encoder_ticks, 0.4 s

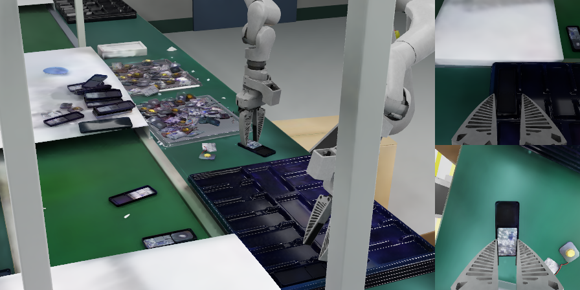R joints 36 -9 -127 -114 73 -55 13, 351 -21 26, 4 -5 -100, 94 35 2, 39. L joints 5 77 72 -51 -50 49 -44, 514 692 94, 38 0 -93, 1 -100 0, 55. Camera 1126 1698 837, -33 -85 -40, -93 36 0
2452,1941,599,746,2878,1426,2193,39,2101,2926,2873,1469,1480,2611,1552,55

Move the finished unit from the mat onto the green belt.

2452,1941,599,746,2878,1426,2193,29,2102,2928,2874,1473,1481,2604,1548,55
